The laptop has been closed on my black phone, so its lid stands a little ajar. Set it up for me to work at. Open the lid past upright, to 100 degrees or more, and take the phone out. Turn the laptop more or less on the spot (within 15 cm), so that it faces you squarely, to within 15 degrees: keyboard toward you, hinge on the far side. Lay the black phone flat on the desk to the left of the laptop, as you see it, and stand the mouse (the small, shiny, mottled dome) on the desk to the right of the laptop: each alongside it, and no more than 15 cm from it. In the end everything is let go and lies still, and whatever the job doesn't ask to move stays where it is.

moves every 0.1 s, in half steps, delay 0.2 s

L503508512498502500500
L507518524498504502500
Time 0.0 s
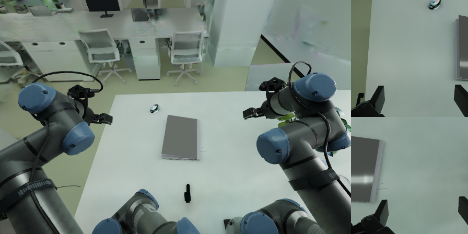C548 R587632364498588547600500504087 L419632357501588547600497503088

L517542561494510504500
L523562585492514504500
L534582612488520503500
L534586616486520505500
L538590622486522507500
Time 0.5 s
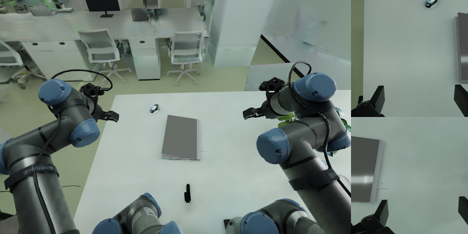C548 R587632364498588547600500504087 L423640369503590543600498497088

L535586624488522507500
L535588626488522505500
L535586626488522505500
L535588624486522505500
L535588624488522507500
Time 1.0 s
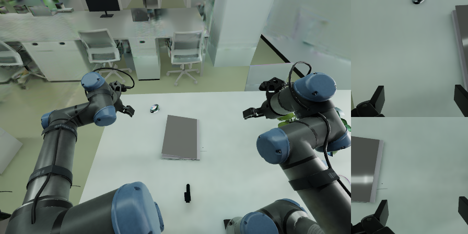C548 R587632364498588547600500504087 L431660396505594533598502480088

L535588624488520507500
L535588626488522505500
L535588626486522505500
L535588624486522505500
L538588622486520507500
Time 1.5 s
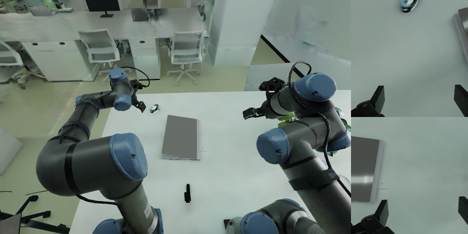C548 R587632364498588547600500504087 L439680425505597522593503463088

L536590622486522505500
L535590624488522505500
L535592624488522505500
L536588622488522507500
L534588620486522507500
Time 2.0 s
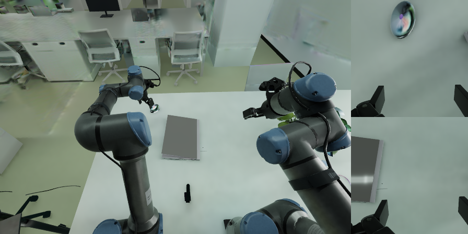C548 R587632364498588547600500504087 L447699453504599511585502448088

L531578604488518505500
L525566587490514503500
L517542553494510502500
L508526532496506502500
L505516516
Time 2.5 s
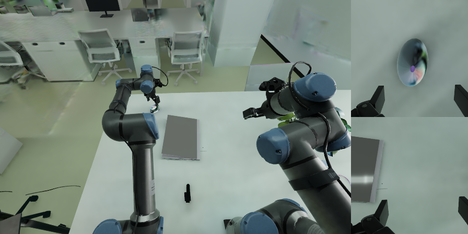C548 R587632364498588547600500504087 L454716477501600502577500436088

L505514518498504502500
L503510510
L502506504
hold
hold
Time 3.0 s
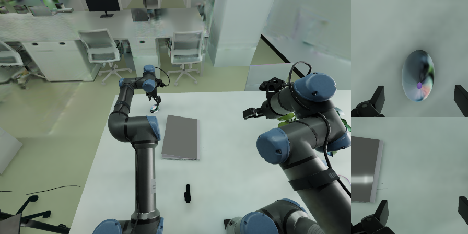C548 R587632364498588547600500504087 L455720481500600500575500433088

hold
L500526498500506500500
L500550494500514500500
L498566492500520500500
L498562492500520500500
L498548496500512500500
L498540498
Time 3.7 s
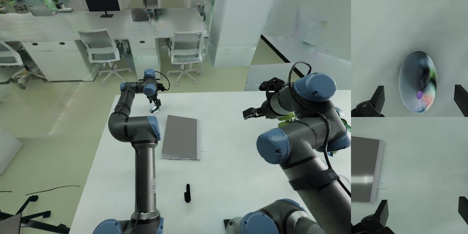C548 R587632364498588547600500504087 L455728480500600500569500427088

L498522500500500500488
L498512500500500500488
L498502500500500500460
L498498500500500500464
L498498500500500500465
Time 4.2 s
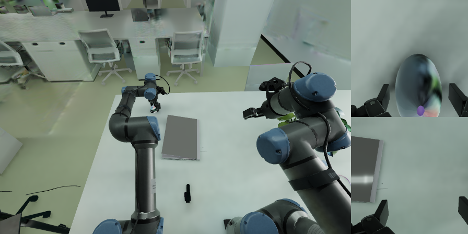C548 R587632364498588547600500504087 L455734479500600500566500425076

L498498500500500500480
L500498500500498500482
L500498500500500500482
L500468500500500500482
L500438500
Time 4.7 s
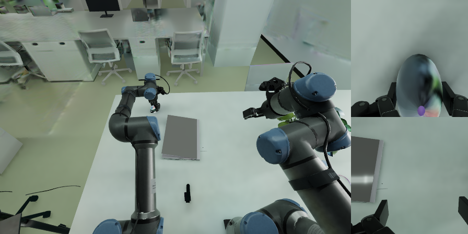C548 R587632364498588547600500504087 L455734479500600500566500425058

L523400489500494500490
L543386478502490500490
L589418453502482500490
L615462438500478500490
L636494425500474500490
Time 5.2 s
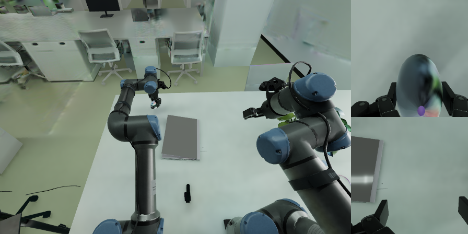C548 R587632364498588547600500504087 L459718477500600500569500427058

L636496427500474500490
L634498425502474500490
L634498429500474500490
L634496427500474500490
L634498427500474500490
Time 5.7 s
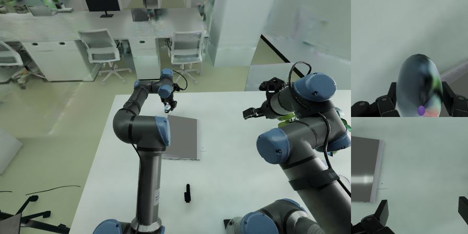C548 R587632364498588547600500504087 L489716460500600499582500442058

L636498425502472500490
L636498425502472500490
L634498427500474500490
L634498427500474500490
L634498427500474500490
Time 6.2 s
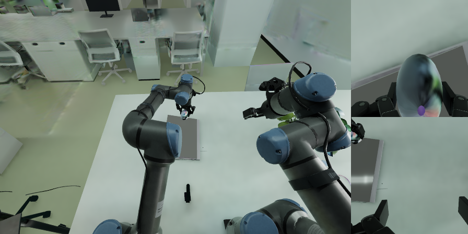C548 R587632364498588547600500504087 L519715444499600500592500461058

L634498425500474500490
L634498425500474498490
L634500425500474498490
L636504425500472500490
L636502425500474500490
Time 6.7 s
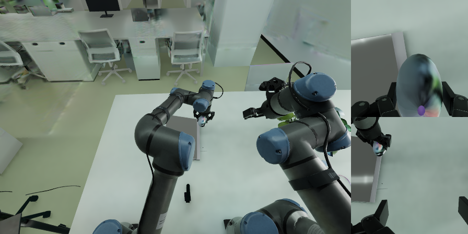C548 R587632364498588547600500504087 L549715427500600499598500480058

L632510427500472500490
L626518429500472500490
L595550447500480500490
L564574463500490500490
L527582485
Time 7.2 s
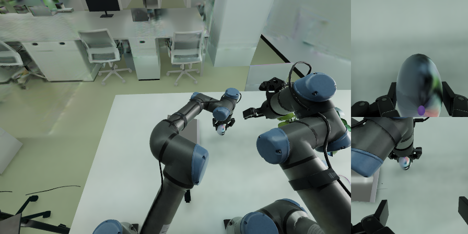C548 R587632364498588547600500504087 L578717411500600500600500502058

L512572493
L500552498
L500540498
L500522498
L500512500
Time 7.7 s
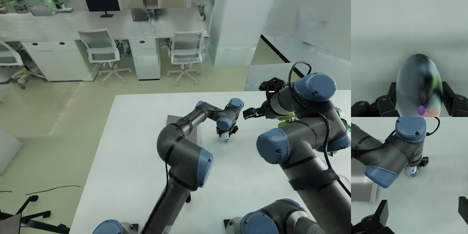C548 R587632364498588547600500504087 L584731408500600500600500504058

L500504498
hold
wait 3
L502502500500500500517
L500500500500500500517
L500498500500500500517
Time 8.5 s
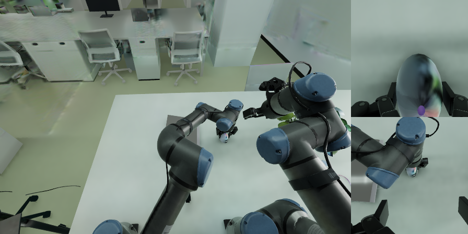C548 R587632364498588547600500504087 L584733408500600500600500504058

L500496500500500500510
L502466500
L502436500
L496386502
L490362501
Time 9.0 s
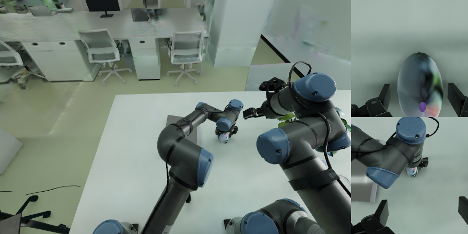C548 R587632364498588547600500504087 L583731407500600499600500504075

L444378505501502488495
L402414507501502478495
L359454509500504470490
L355470508500504470495
L349484508500504468491
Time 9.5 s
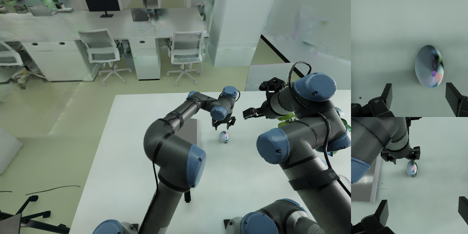C548 R587632364498588547600500504087 L572709408508600499600492503070

L351484508502504468495
L351482510502504468491
L349484508500504470494
L349484508500504470490
L349484508500504470494
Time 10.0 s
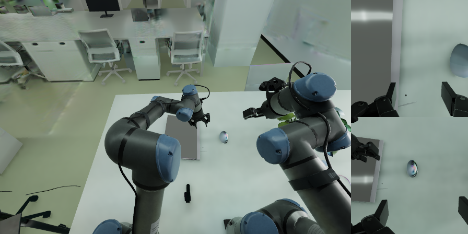C548 R587632364498588547600500504087 L538705410532595498595468500058

L351484508500504468490
L349484508500504468495
L349484508500504468490
L349484508500504470495
L351494506500504468490
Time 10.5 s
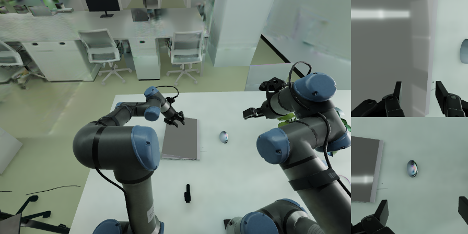C548 R587632364498588547600500504087 L504702411554584496584446498046

L353502506500504466494
L390540506502504468491
L424570506499504472500
L468576502499502480495
L484558501499500486500
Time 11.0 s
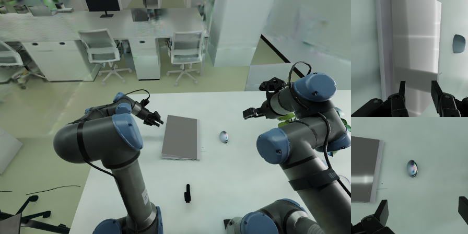C548 R587632364498588547600500504087 L474705413573568494567426495033

L498526500
L498512500
hold
hold
L516518497
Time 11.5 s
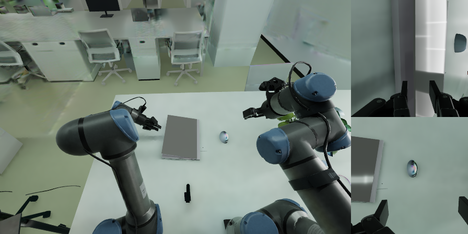C548 R587632364498588547600500504087 L471714413579561493561421495030

L532536494
L547548490
L546546492
L544530494
L540516496
L534504496
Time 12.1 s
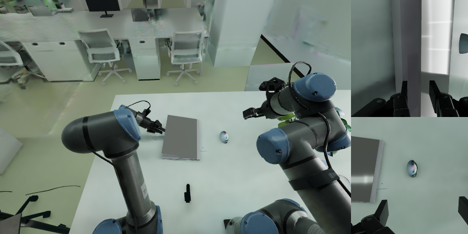C548 R587632364498588547600500504087 L479722412579562494561421495030

L532502496
L520500497
L510498499
L504484500
L506470500
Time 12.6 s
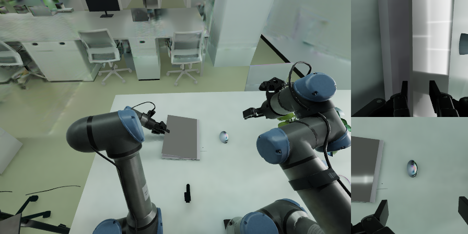C548 R587632364498588547600500504087 L485723411579561493561421495030

L518442499
L526422499
L544402498
L554396497
L568398496502500508500
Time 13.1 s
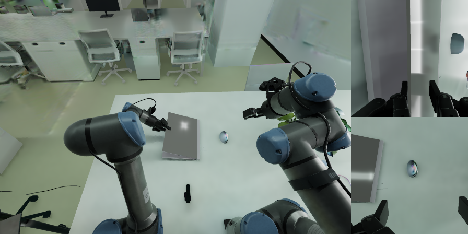C548 R587632364498588547600500504087 L489713410579562493561421496030

L572402496501500516500
L584426494504500536500
L592444495505500550500
L600466493507500560500
L598474493505500560500
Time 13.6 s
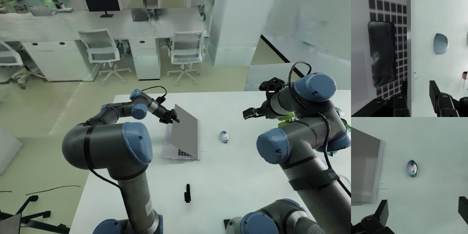C548 R587632364498588547600500504087 L504693409569572494572431495030

L599488491505500558500
L597496493505500560500
L572506494504500546500
L550504497504500532500
L520504497501500514470
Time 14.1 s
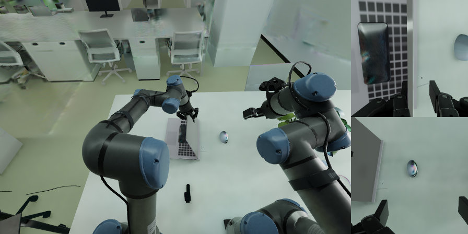C548 R587632364498588547600500504087 L526690408529596497596471493030

L512498499500502506470
L500498500500500500471
L502498500500500500486
L500498500500500500495
L500498500500500500495
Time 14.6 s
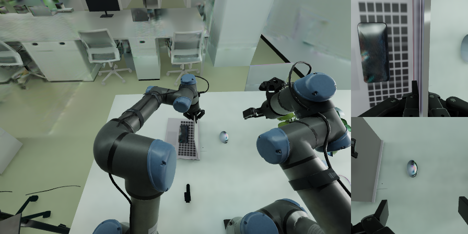C548 R587632364498588547600500504087 L530690407519598498598481493006

L500496500500500500495
L500492500
L500486500
L500480502
L502480504502492500495
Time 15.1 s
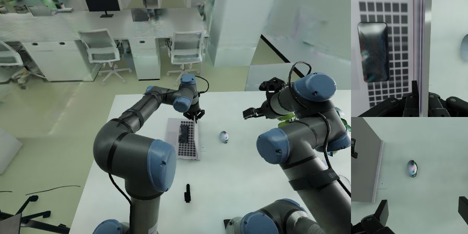C548 R587632364498588547600500504087 L530690407519598497598481493006

L502484506502484500495
L503488510502464500495
L505490514502452502495
L505490518502442502495
L505490520502442504493
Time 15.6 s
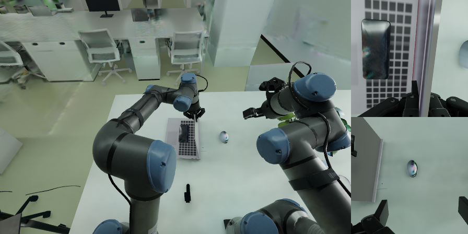C548 R587632364498588547600500504087 L531688408518598500598482506007

L505490524502440502492
L503492526500440502490
L500492530500440502489
L498492532500442502489
L496492532500442502489
